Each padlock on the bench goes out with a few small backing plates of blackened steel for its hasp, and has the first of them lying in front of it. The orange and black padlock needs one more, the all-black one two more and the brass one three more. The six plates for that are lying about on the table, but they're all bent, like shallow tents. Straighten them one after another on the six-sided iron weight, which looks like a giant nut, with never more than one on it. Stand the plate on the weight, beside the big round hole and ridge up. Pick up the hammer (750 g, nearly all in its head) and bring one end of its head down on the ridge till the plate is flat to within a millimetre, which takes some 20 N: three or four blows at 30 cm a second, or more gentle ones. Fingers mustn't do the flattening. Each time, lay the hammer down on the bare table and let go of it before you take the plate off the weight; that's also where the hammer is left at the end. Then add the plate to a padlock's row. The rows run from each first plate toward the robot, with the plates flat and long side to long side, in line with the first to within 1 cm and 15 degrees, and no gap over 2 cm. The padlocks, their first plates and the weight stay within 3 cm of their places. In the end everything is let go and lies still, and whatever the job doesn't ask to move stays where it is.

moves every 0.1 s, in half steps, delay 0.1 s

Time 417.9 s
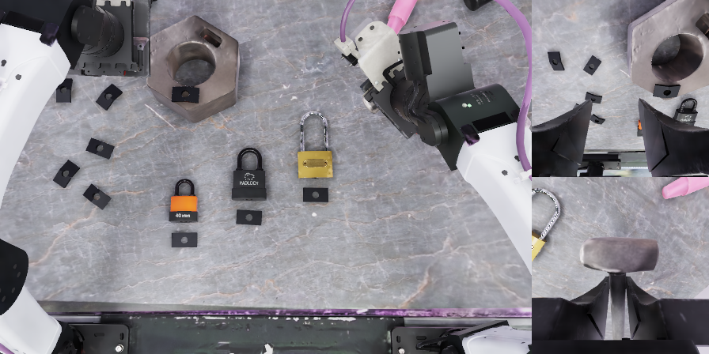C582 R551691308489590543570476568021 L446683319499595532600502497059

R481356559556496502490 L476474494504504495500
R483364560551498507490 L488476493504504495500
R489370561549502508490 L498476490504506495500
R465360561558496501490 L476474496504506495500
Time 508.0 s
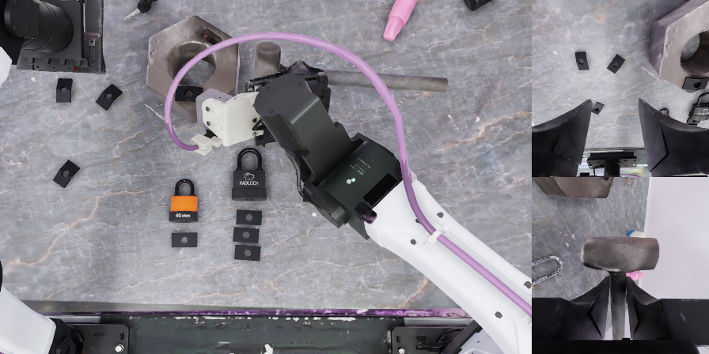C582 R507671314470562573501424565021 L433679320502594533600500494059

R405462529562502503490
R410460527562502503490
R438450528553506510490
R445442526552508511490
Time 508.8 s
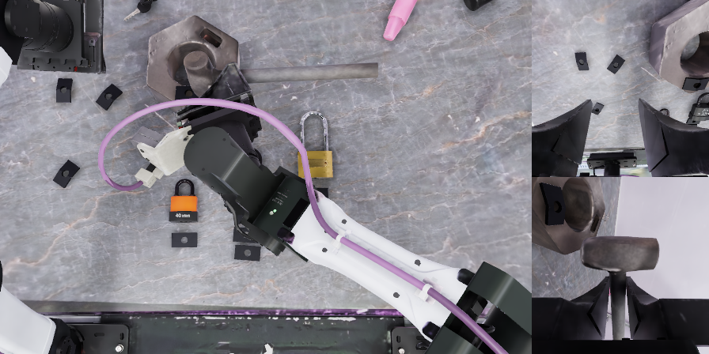C582 R486674314467540585486408538021 L433679320502594533600500494059

R467442512536506518490
R470440513535508519490
R475440513534508521490
R475444513533508521490
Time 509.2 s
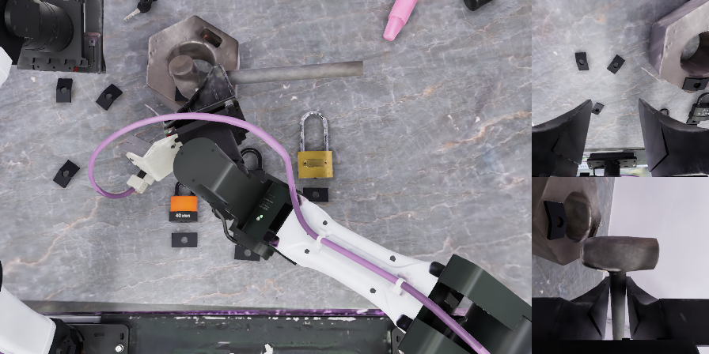C582 R482674314465535587483406531021 L433679320502594533600500494059

R476444511531508520490
R475446509531508520490
R479444508528508521490
R483440510526508524490
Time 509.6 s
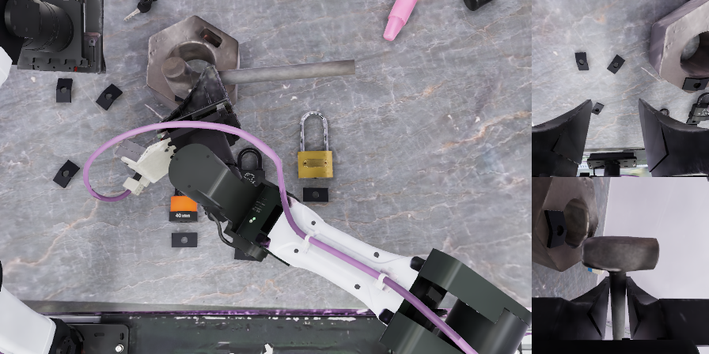C582 R480675314465531588480405526021 L433679320502594533600500494059

R489436510524508526490
R493434512521510527490
R493438510521510527490
R495440511519510526490
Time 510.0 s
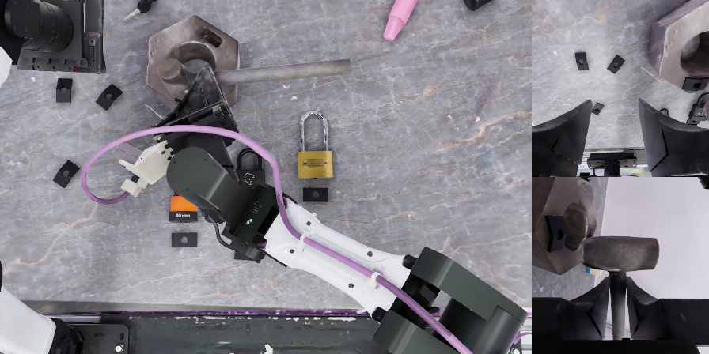C582 R478675314465529589480405523021 L433679320502594533600500494059

R493442510519508526490
R490446509516506524490
R488452508515502522490
R487458505512500518490
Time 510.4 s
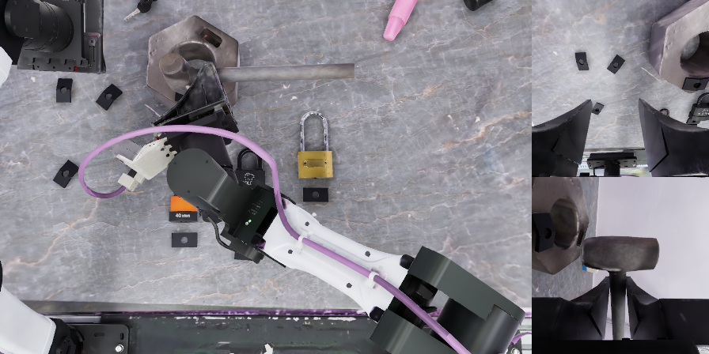C582 R479672315468524591484403520021 L433679320502594533600500494059

R488466503509498515490
R492476503506498511490
R495486502504498506490
R496496500
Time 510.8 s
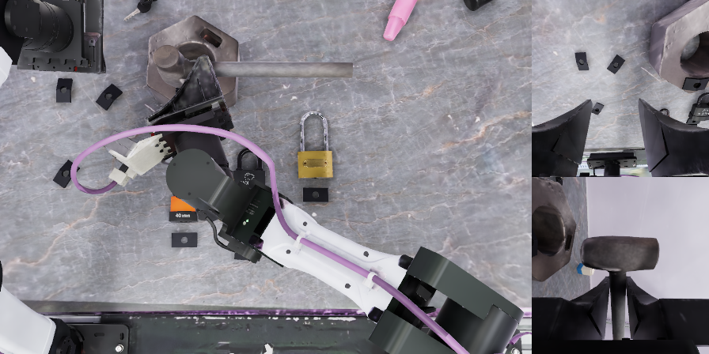C582 R478668316467518593491402515021 L433679320502594533600500494059

hold
R498504499
R498504499
R498504499
R498506499
R498504499
R498504499
R498504499
R498504499
R497528501497498497490
R499552502495498496490
R499574502494498493490
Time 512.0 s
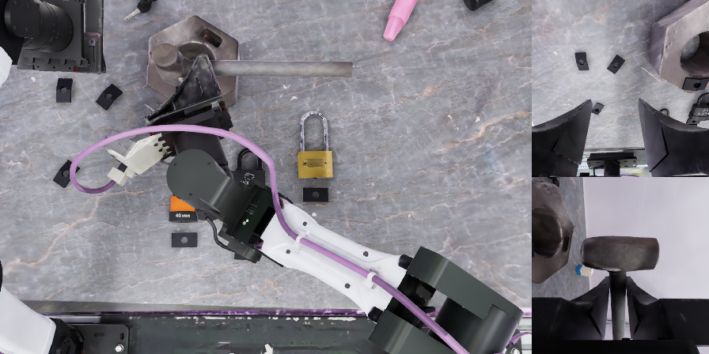C582 R477668316466517593491401515021 L433679320502594533600500494059

R502586501494498493490
R506594501503500508490
R510596498512500523490
R515600496521500537490
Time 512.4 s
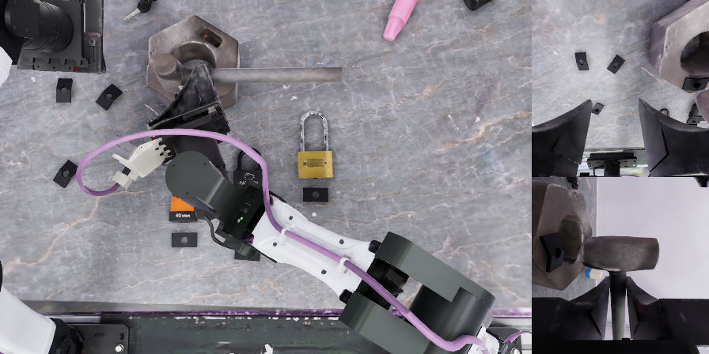C582 R476679316466518592490402516021 L433679320502594533600500494059

R516600494527500544490
R518516495514500523490
R520462489493500491490
R520454489474500460490
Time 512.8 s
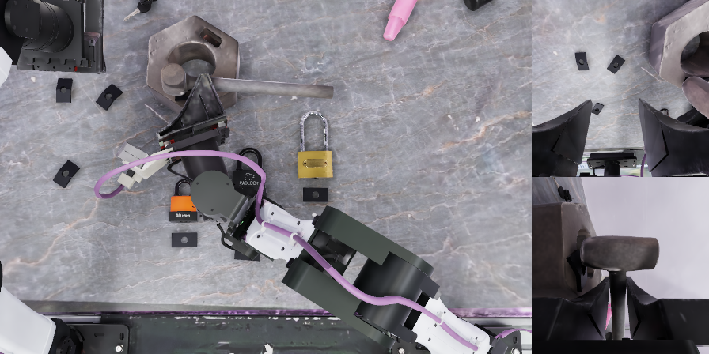C582 R475686317464499593510401503021 L433679320502594533600500494059

R520450489467500451490
R522486490483500478490
R518534495499500502490
R513574495513500525490
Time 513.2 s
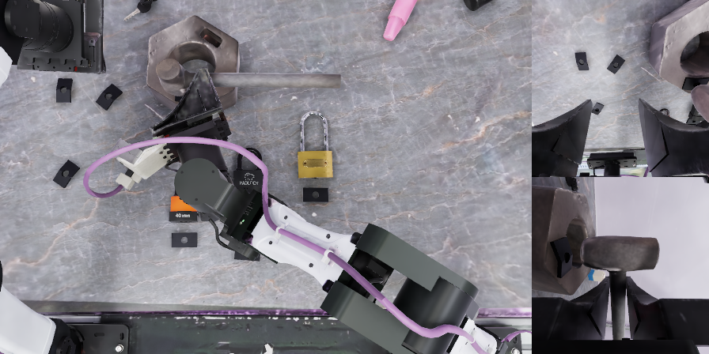C582 R476680316465514593494401512021 L433679320502594533600500494059

R513602495521500537490
R519542491507500514490
R522460490491500490490
R522452490474500460490
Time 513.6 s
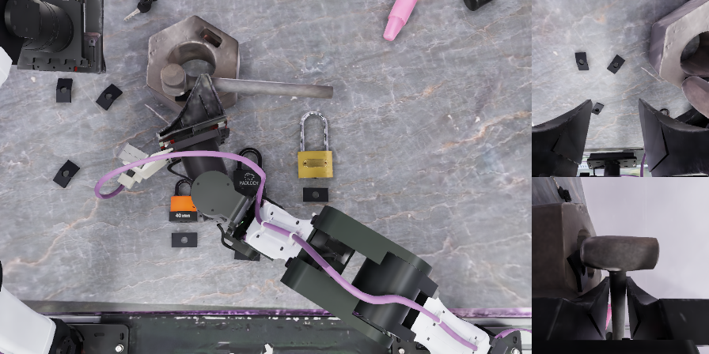C582 R475686317464499593510401503021 L433679320502594533600500494059

R522448490467500451490
R522488490483500478490
R517538492499500502490
R513578495512500523490
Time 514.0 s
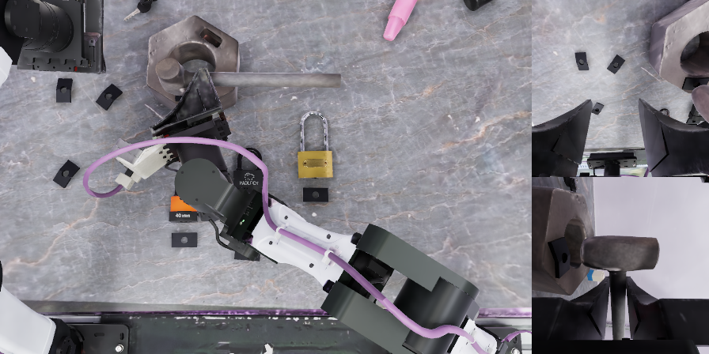C582 R476680316465513593494401512021 L433679320502594533600500494059

R513604495519500537490
R518542493507500514490
R522460490491500492490
R520452489473500462490
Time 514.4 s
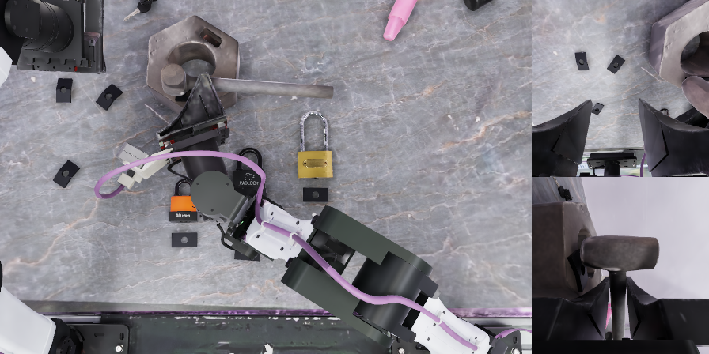C582 R475686317464499593509400503021 L433679320502594533600500494059

R520448489467500451490
R520486489485500480490
R518534493498500504490
R515576496511500524490
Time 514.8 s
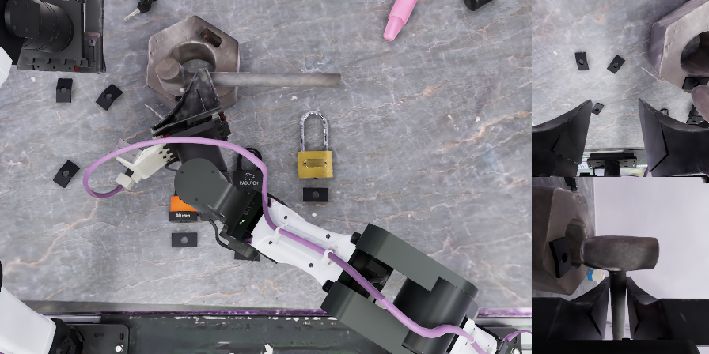C582 R476680316465513593494401512021 L433679320502594533600500494059

R515604496519500537490
R518544493506500516490
R520458489492500494490
R518450488473498462490
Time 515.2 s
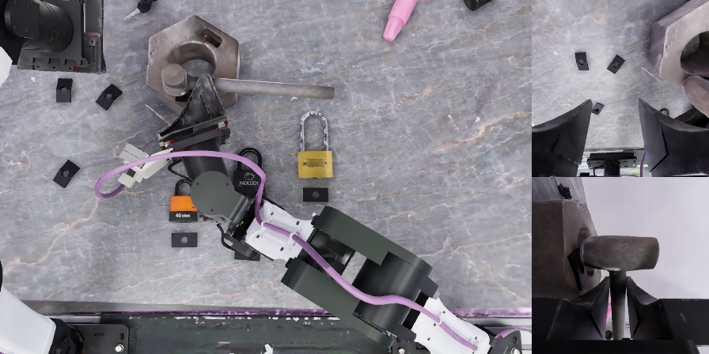C582 R475686317465500594509400503021 L433679320502594533600500494059

R520446489468498453490
R519486491485498480490
R514536493498498504490
R509580495511498524490
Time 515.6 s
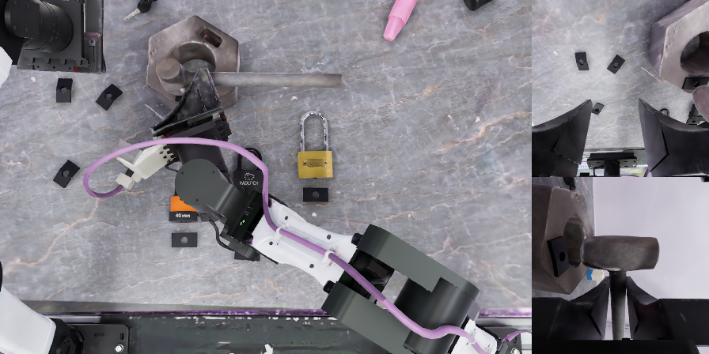C582 R476680316465513593494401512021 L433679320502594533600500494059

R511606494519498537490
R515544491506498516490
R518456488492498494490
R516438489475498467490
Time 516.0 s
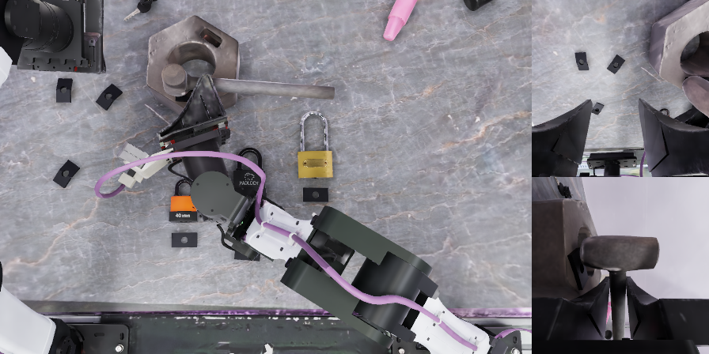C582 R475687317465499594508400502021 L433679320502594533600500494059

R518424488471498461490
R517434490480498476490
R514462493486498487490
R509486495492498494490
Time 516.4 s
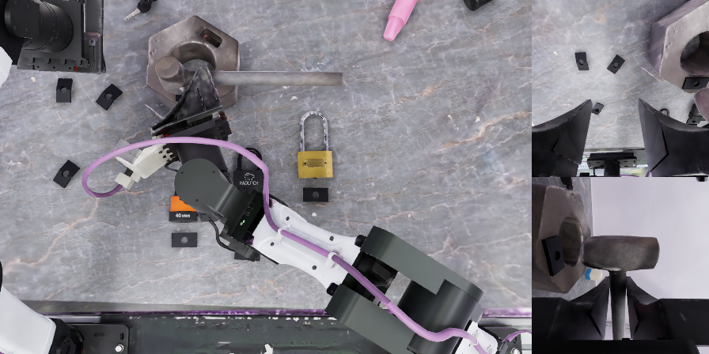C582 R476678316465514593493401512021 L433679320502594533600500494059

R509498495493500497490
R511490496
R510482498
R508478497499500506490
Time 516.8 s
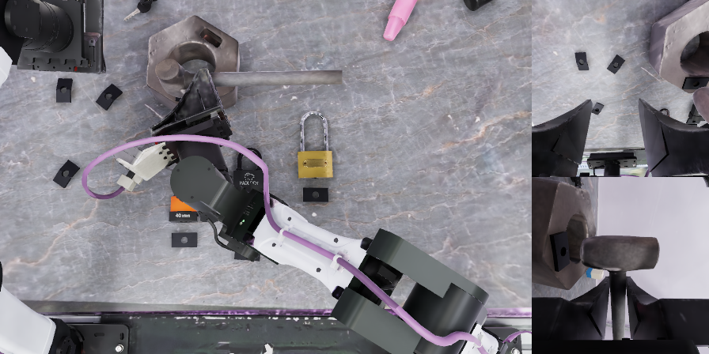C582 R476680316466519592488402515021 L433679320502594533600500494059

R507474499501500507490
R507472499503500508490
R507480499502502505490
R506494501
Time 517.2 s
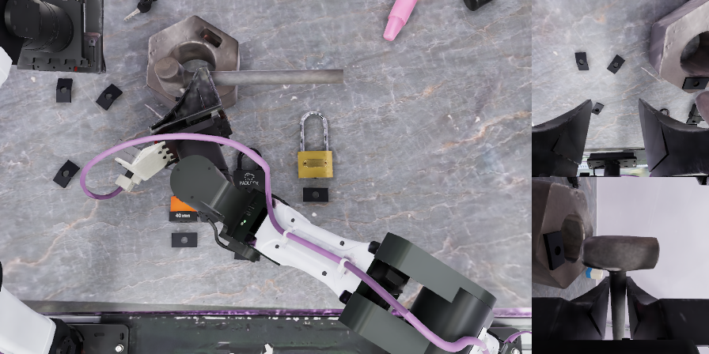C582 R476677315465518592490402515021 L433679320502594533600500494059

R506508501
R506516502
R504516500
R506526501496502494490
R508538501494502489490
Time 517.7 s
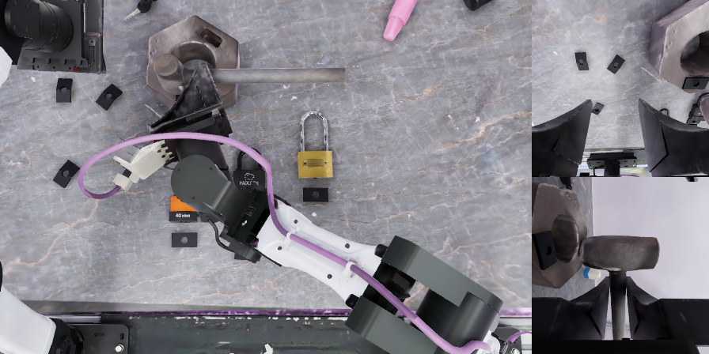C582 R476675315465517592492401515021 L433679320502594533600500494059

R506564502501502503490
R506588502511502516490
R503612503518500529490
R501630503524500536490
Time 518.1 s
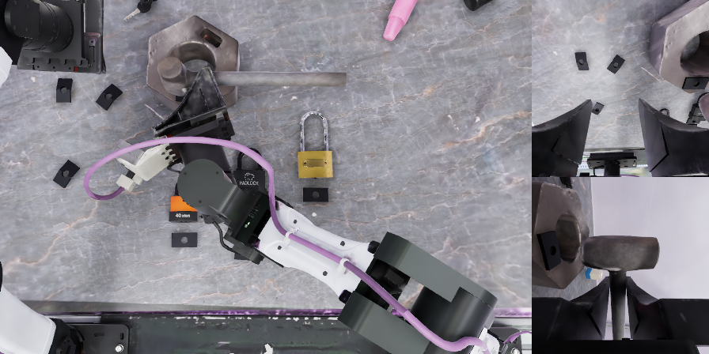C582 R477678315464513593497401512021 L433679320502594533600500494059

R502552501509500515490
R503456499498500495490
R501448498478498465490
R501444498473498456490
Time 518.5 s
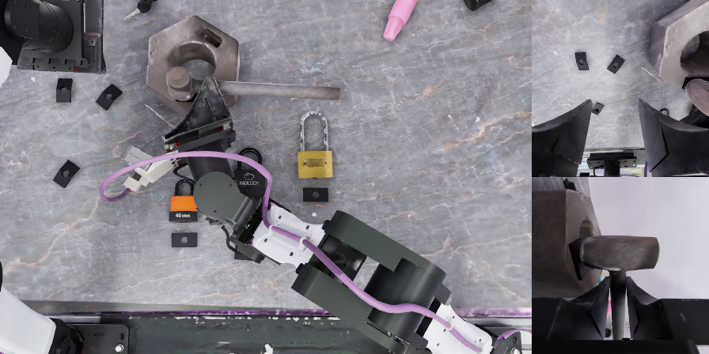C582 R477687316464503593507400506021 L433679320502594533600500494059

R500488500489498480490
R495546502502500501490
R491598505512500518490
R494628504518500529490
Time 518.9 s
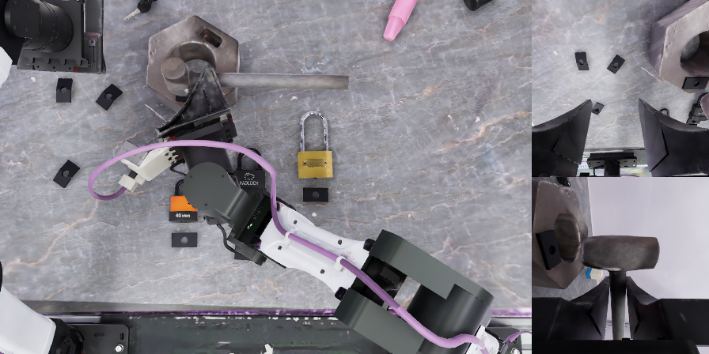C582 R478678315465510593499401510021 L433679320502594533600500494059

R498564499505498509490
R503472497494498489490
R502438496481498468490
R501422498477498462490
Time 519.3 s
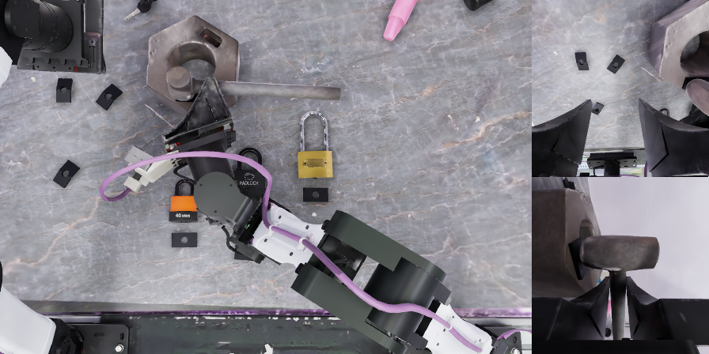C582 R478686316465505593504400507021 L433679320502594533600500494059

R498438499484498476490
R495474502488498482490
R489506504491498485490
R491522505492498488490
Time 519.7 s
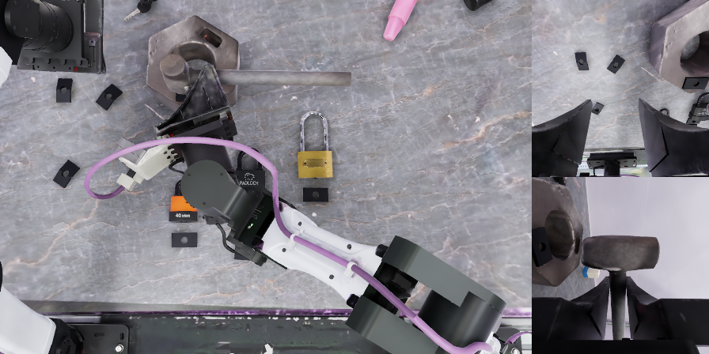C582 R479674315465513593495401513021 L433679320502594533600500494059

R489514506495498491490
R489504506
R488498508
R489496506
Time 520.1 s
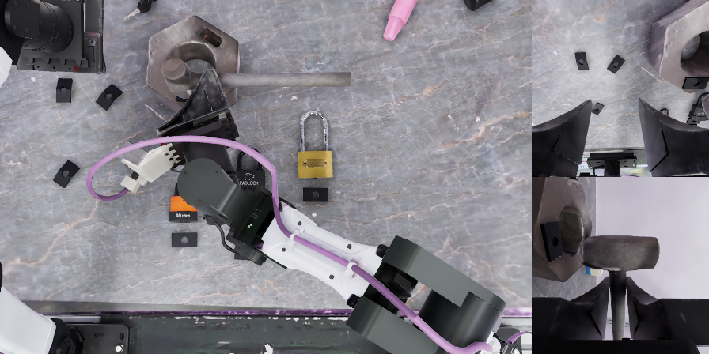C582 R479677315466518592490402516021 L433679320502594533600500494059

R491498505
R495506502
R497512501
R500514500
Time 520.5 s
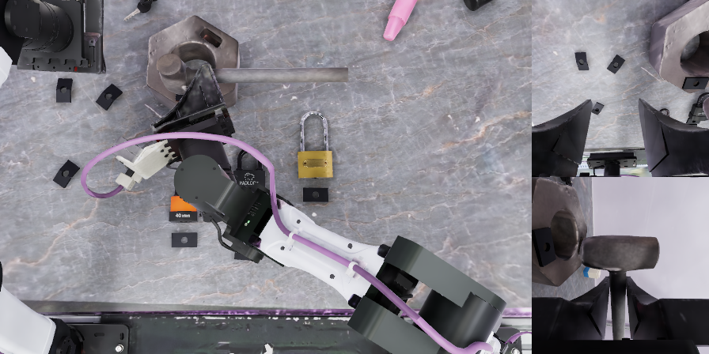C582 R477675315465517592492401515021 L433679320502594533600500494059

R500512500
R500510500
R500506500
hold
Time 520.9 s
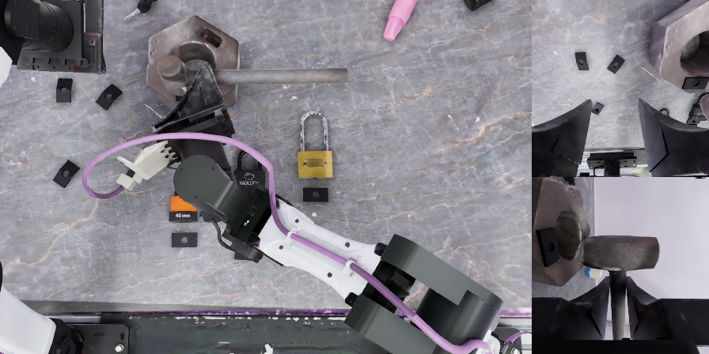C582 R477676315465518592491402516021 L433679320502594533600500494059

hold
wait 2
R525500502485504504490
R548502505469508511490
R575504508457512514490
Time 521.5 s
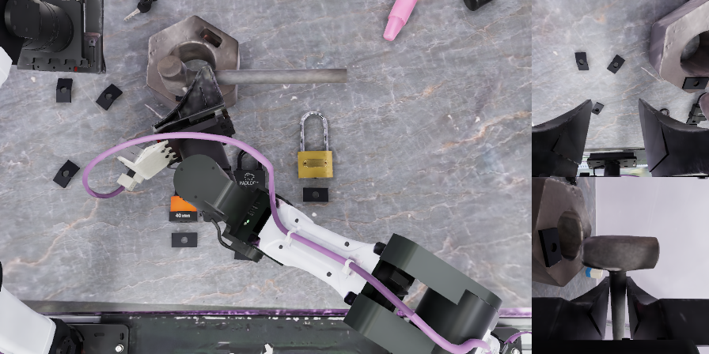C582 R478678316465520592491402518021 L433679320502594533600500494059

R597490507449514517490
R606474502448518524490
R606472496448518525490
R601488489444516524490
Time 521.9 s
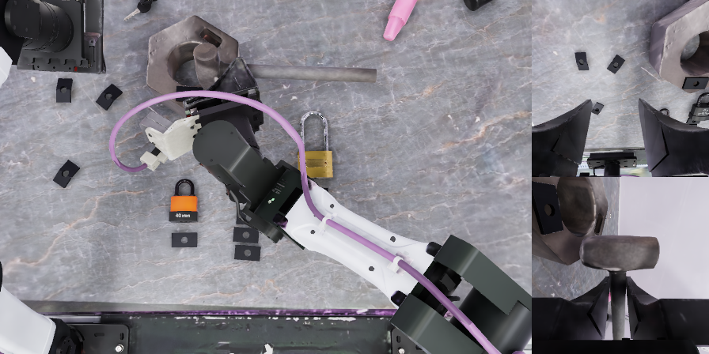C582 R489681319470537588496407537021 L433679320502594533600500494059

R595508486441512520490
R592516483440512518490
R592516483440512518490
R589510480441512520490 L513502499
